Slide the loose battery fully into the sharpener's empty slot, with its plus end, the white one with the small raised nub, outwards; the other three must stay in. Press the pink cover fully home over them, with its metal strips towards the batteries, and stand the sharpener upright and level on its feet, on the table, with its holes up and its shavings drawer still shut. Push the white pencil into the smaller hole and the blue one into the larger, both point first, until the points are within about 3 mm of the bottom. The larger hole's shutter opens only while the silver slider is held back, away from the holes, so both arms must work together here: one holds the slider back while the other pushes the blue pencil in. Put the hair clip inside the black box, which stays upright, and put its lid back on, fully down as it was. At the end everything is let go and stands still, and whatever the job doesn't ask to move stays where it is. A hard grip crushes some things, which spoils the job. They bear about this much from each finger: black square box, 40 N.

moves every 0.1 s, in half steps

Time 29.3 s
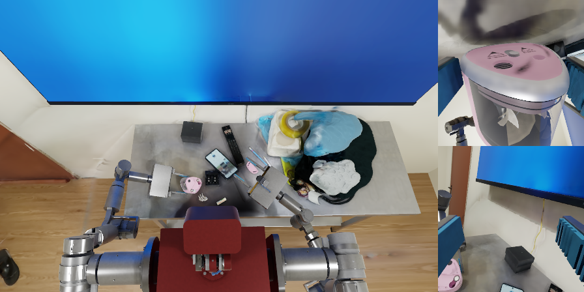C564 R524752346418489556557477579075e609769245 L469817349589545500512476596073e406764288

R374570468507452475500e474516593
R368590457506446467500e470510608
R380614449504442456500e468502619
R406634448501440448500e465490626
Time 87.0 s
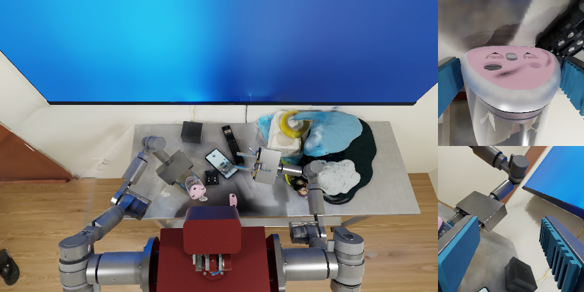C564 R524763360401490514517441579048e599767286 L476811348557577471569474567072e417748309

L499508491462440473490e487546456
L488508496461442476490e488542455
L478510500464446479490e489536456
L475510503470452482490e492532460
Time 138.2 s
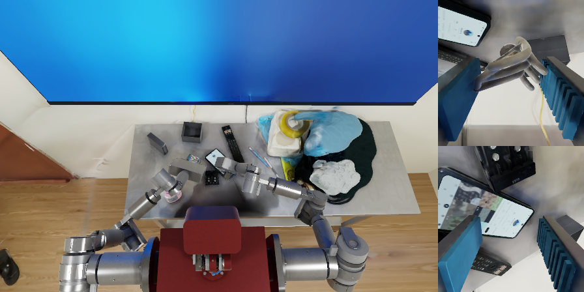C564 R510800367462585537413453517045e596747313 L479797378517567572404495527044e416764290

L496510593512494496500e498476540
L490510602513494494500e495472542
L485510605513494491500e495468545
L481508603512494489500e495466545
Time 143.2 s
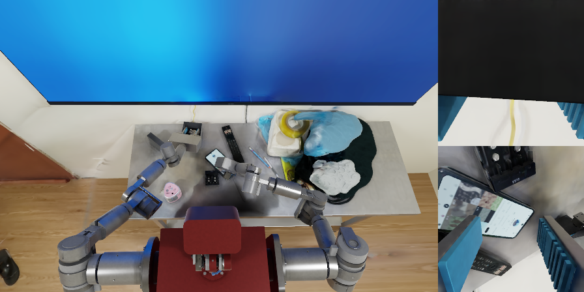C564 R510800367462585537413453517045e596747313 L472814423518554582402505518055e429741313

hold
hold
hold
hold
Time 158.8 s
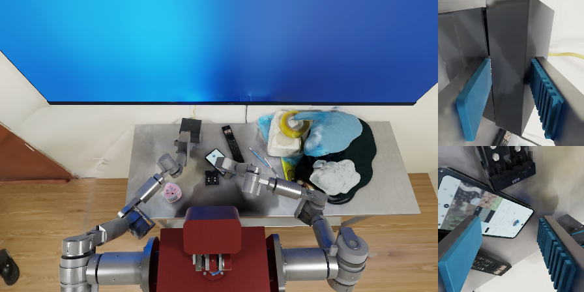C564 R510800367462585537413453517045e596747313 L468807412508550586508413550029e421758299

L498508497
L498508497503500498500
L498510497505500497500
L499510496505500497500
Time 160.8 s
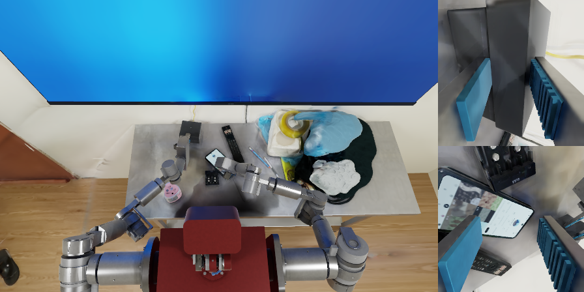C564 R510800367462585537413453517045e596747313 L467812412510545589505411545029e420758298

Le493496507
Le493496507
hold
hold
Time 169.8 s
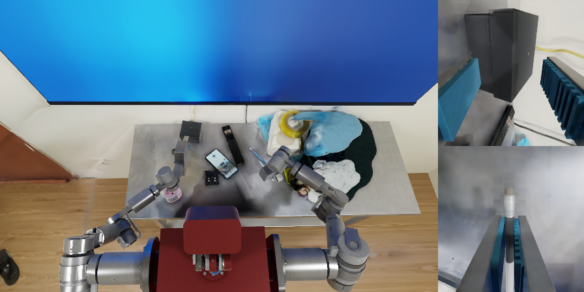C564 R569818359500600502414501449007e613742313 L467806402510545589503410544046e411762294

R473516453e507506493
R491508480e502502496
R499502496
hold
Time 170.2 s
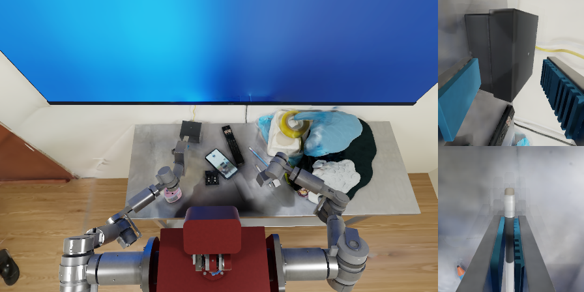C564 R567820355500600501414500449007e614743312 L467806402510545589503410544046e411762294

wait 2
R500506500
R500514500
R500516500
R500514500
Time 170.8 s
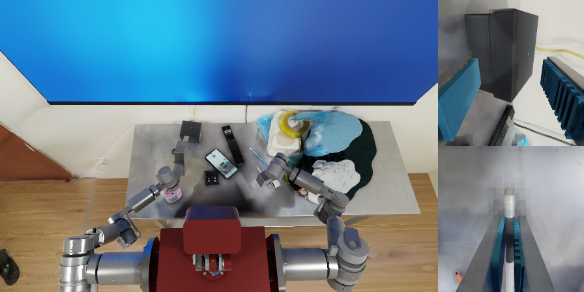C564 R567822355500600501414500449007e614744311 L467806402510545589503410544046e411762294

R500510500
R500508500
R500506500
R499506498e491512494
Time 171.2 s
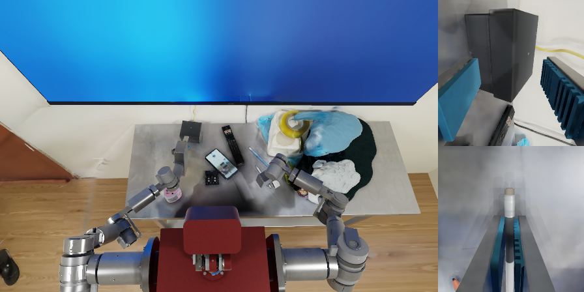C564 R567824355500600501414500449007e614744311 L467806402510545589503410544046e411762294

Re491510494
hold
R500500500500502500514
R500500500500502500511
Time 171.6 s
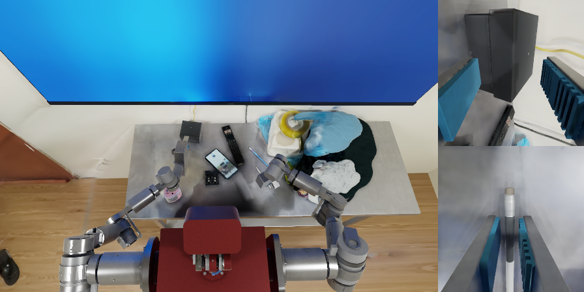C564 R567825355500600501414500449017e613745310 L467806402510545589503410544046e411762294

hold
hold
hold
hold
R500488500500500500506
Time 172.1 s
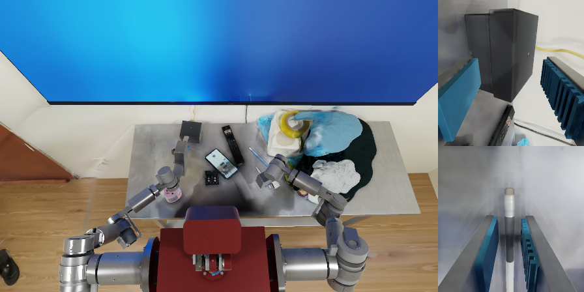C564 R567824355500600501414500449020e613745310 L467806402510545589503410544046e411762294

R500476500500500500506
R500474500
R501474502500500500507
R501472502500500500507
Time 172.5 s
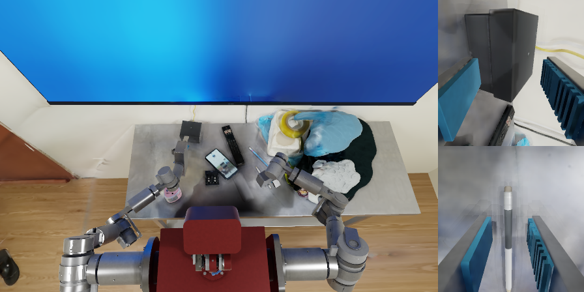C564 R567819355500600501414500449029e614744311 L467806402510545589503410544046e411762294

R500472500
R500486500
Re493506497
Re493508497
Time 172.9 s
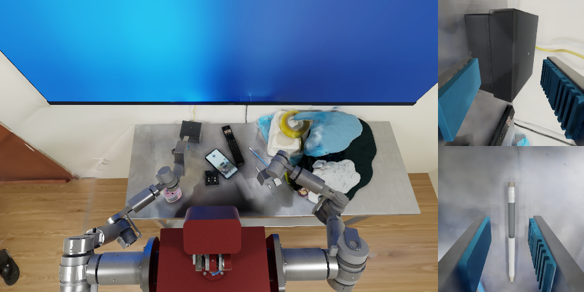C564 R567816355500600501414500450030e614744311 L467806402510545589503410544046e411762294

hold
hold
hold
R495500503499498503500e499502498
R479500512505494511500e498512489
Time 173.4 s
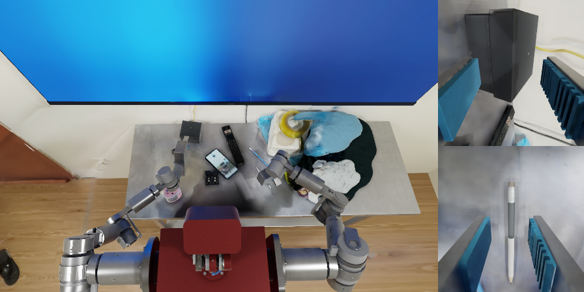C564 R566816356498600502415499448030e614745310 L467806402510545589503410544046e411762294

R462498522510488522500e499526477
R453496530515484529500e496536466
R454494539520484532500e495544457
R465492548524486532500e495546450
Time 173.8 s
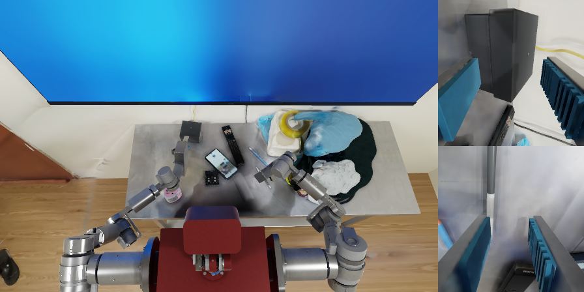C564 R557815363476596513423489437030e613752303 L467806402510545589503410544046e411762294

R486492553529490528500e495548443
R509494552530496523500e496546437
R532502546530500516500e496542437
R549508539528502510500e495536440
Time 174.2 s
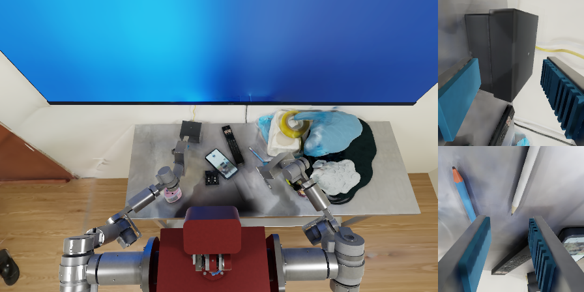C564 R561814374462586533427494432030e612761291 L467806402510545589503410544046e411762294

R555512527522502504500e494530449
R549512518516504501500e494520460
R532508507508504502500e496512476
R514504503e499504491
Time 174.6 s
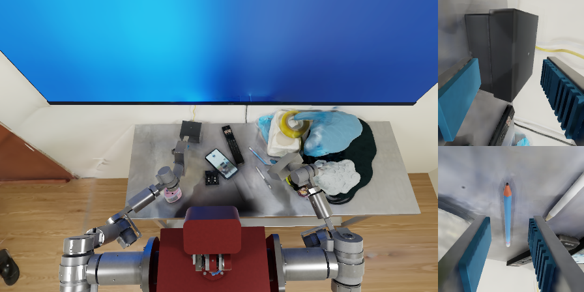C564 R569816377462582542426500433030e611765284 L467806402510545589503410544046e411762294

hold
hold
hold
hold
R495510506500500500487
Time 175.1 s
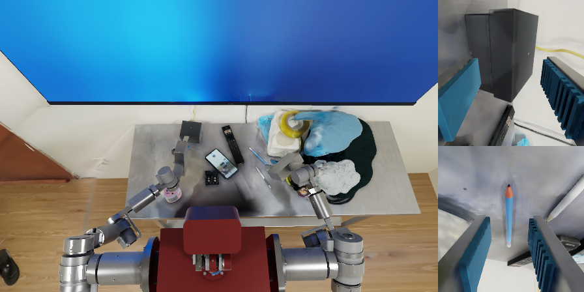C564 R569816378462582542426500433026e611765284 L467806402510545589503410544046e411762294

R489518512500500500487
R491514511499500498495
R491514511
R490518514
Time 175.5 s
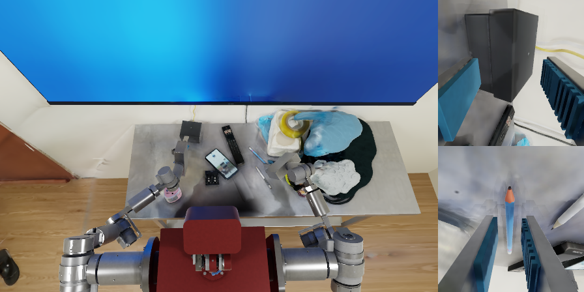C564 R567820380462583542426500433019e609765286 L467806402510545589503410544046e411762294

R494512509
R496510505
R495512503
R497510502
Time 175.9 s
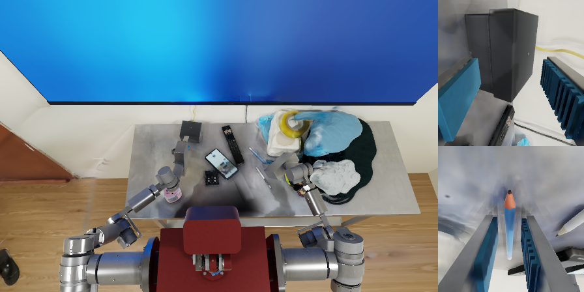C564 R567822381462583542426500433019e608765286 L467806402510545589503410544046e411762294

R499506503
R501504502500500500495
R500504500500500500495
R500504500500500500495
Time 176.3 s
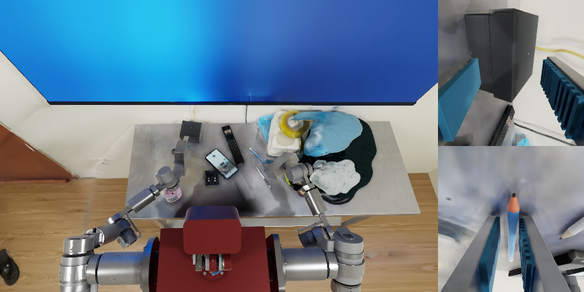C564 R567823382462583542426500433014e608765287 L467806402510545589503410544046e411762294

R500504500
R500504500500500500493
R500502500500500500493
hold
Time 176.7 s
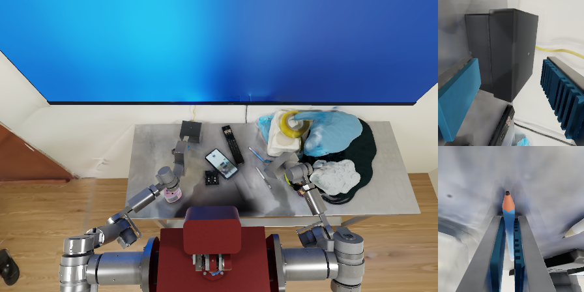C564 R567823382462582543426501433007e607765287 L467806402510545589503410544046e411762294

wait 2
R500488500500500500505
R500476500
R500484500
R500484500
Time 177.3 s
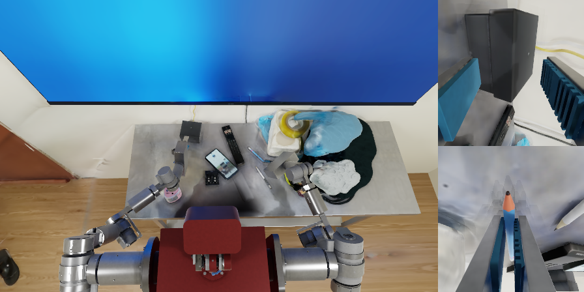C564 R566821381462582542426500433007e608765287 L467806402510545589503410544046e411762294

R500474500
R501482502
R501484502
R500476500
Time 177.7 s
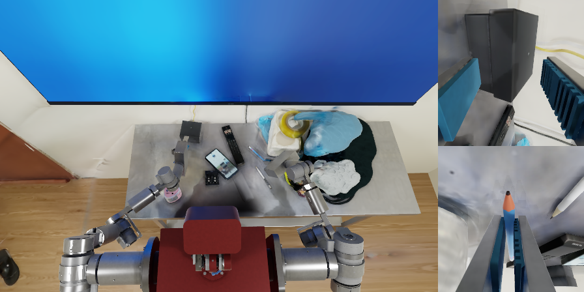C564 R566816381462582542426500432007e608764287 L467806402510545589503410544046e411762294

R500482500
R500494500
R501500502
hold
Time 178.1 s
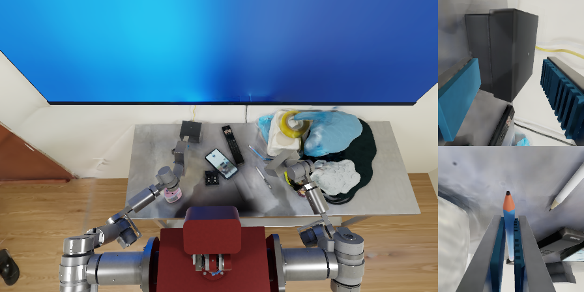C564 R566815381462582542426500432007e608764288 L467806402510545589503410544046e411762294

hold
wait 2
R477492494501492502500e501498502
R416472473504470502500e500492514
R355456437506444501500e501484526
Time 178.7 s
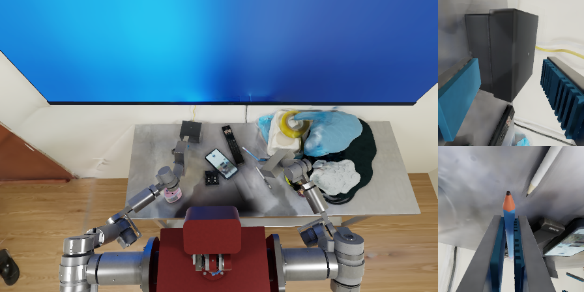C564 R554811377455581537438501422007e609763290 L467806402510545589503410544046e411762294

R326456396506428501500e499480534
R339468366502426499500e498480533
R381486363496436498500e498482528
R434496405496458498500e498488518
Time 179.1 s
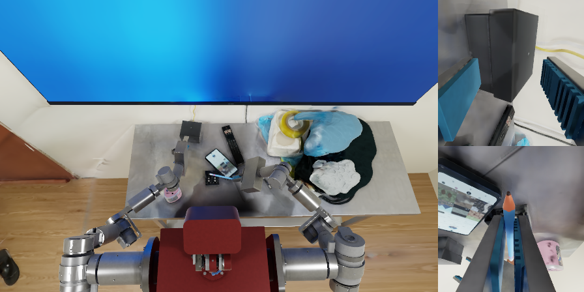C564 R523805351443581511482501402007e608759296 L467806402510545589503410544046e411762294

R478500464499484498500e500496507
R495500493
hold
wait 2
R478518489500494500500e490502500
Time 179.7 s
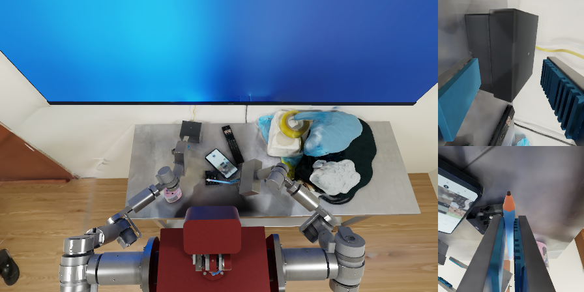C564 R521806349443582508487501401007e607759297 L467806402510545589503410544046e411762294

R431560460498482501500e463504503
R401586437497472499500e443504505
R421568445499478498500e450502505
R466528475500490500500e478502500
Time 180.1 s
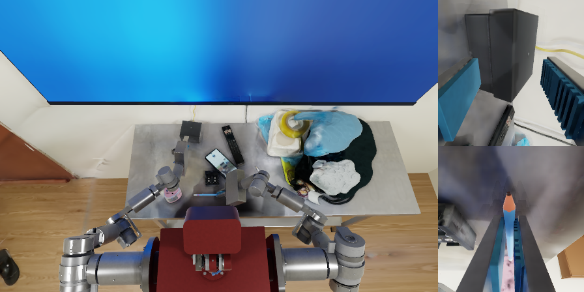C564 R506820338443582499502500400007e598759298 L467806402510545589503410544046e411762294

R492504496
hold
hold
hold
R500508500
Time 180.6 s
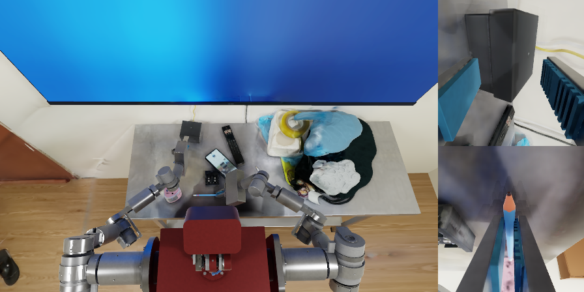C564 R506820339443582499502500400007e598759298 L467806402510545589503410544046e411762294

R500516500
R500514500
R499508498
R499506498
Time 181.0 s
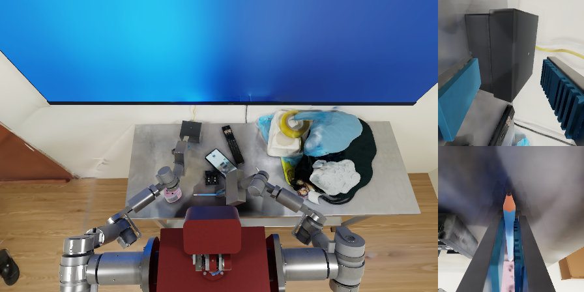C564 R506822340443582499502500400007e598760298 L467806402510545589503410544046e411762294

R500508500
R500504500
hold
R500500500500500500514
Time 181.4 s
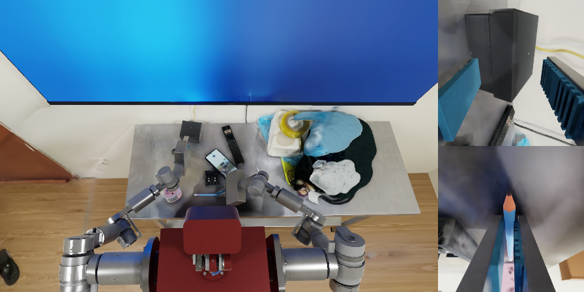C564 R506823340443582499502500400011e598760298 L467806402510545589503410544046e411762294

R500500500500500500511
hold
hold
hold
hold
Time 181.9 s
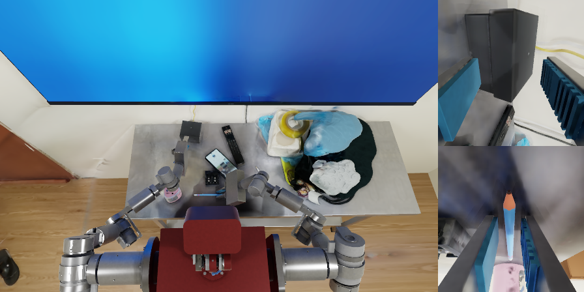C564 R506823340443582499502500400018e598760298 L467806402510545589503410544046e411762294

R504490499500500500516
R507478500500500500516
R507476500500500500505
R508476502500502500517
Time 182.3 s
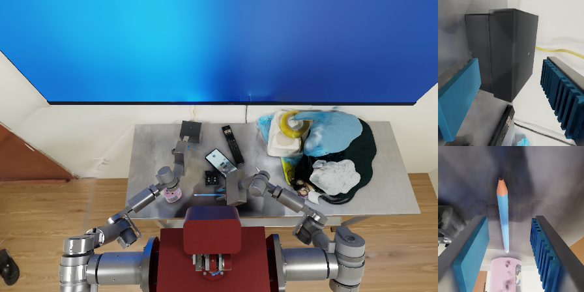C564 R507819338443582498503500400039e599759298 L467806402510545589503410544046e411762294

R508474502500502500517
R508474502500500500505
R506486501
hold
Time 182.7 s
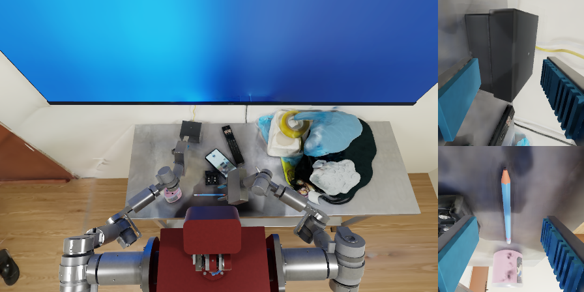C564 R508815339443582499502500400050e601759299 L467806402510545589503410544046e411762294

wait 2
L501498502e498500501
L505494507503504501500e497500499
L508486512507510500500e494502495
L512480514511512498500e490504492
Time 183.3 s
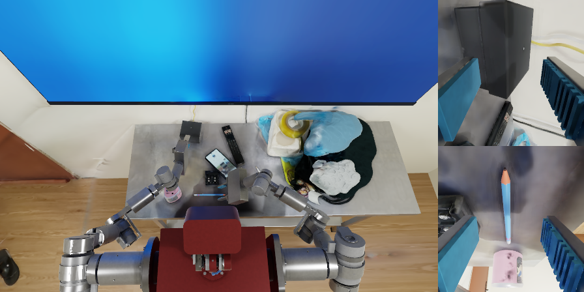C564 R508815339443582499502500400050e601759299 L468805404514542590505409541046e410762293

L516474516513516498500e490504492
L517468517517520500500e489504491
L517464517519520499500e488506489
L518460512522524500500e488506486
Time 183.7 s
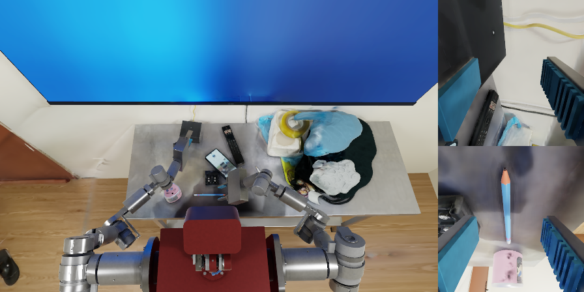C564 R508815339443582499502500400050e601759299 L472797407528530591510404528046e408763291

L519456506524526503500e485506486
L517454500525526505500e485506486
L517452493525528505500e484506484
L513456484526530506500e483506483
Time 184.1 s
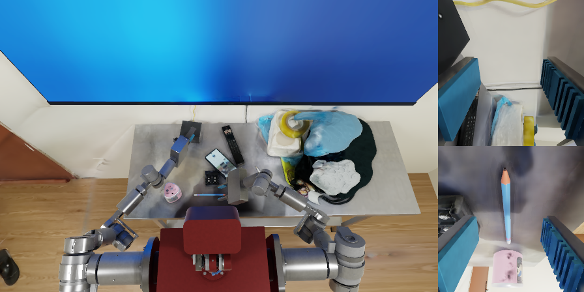C564 R508815339443582499502500400050e601759299 L476787406547514587517402506046e405765288

L512460475529530507500e483506483
L509464467527530508500e486506483
L506470459526530509500e481504484
L506476452528530512500e484504484
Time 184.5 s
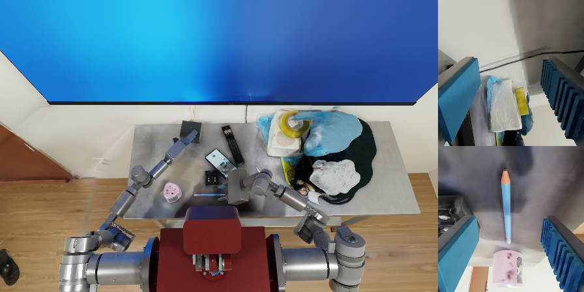C564 R508815339443582499502500400050e601759299 L479780398565500576522404481046e401766284

L502482447524530510500e487504485
L500488444522528511500e487504485
L497494443521526512500e487504485
L496498445517524510500e488502486
